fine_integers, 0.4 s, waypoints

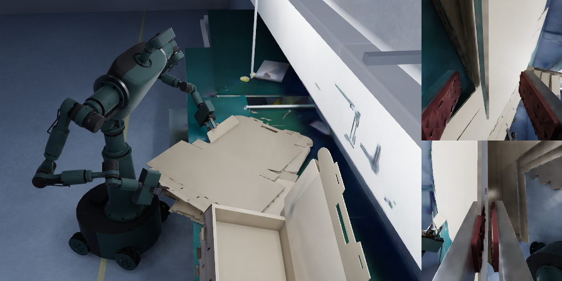R 256 -258 74, 51 67 -54, -18 -53 -83, 4. L 281 301 67, 66 -57 -49, 50 -15 85, 40. Camera 910 -1477 1277, -28 78 -56, 94 34 0
25573,-25784,7382,-21174,5074,-4826,370,28055,30072,6705,18137,10735,3888,4006

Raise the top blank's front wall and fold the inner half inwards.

25435,-25618,7325,-21198,4988,-4789,0,27750,30187,6204,18096,10732,3882,1997
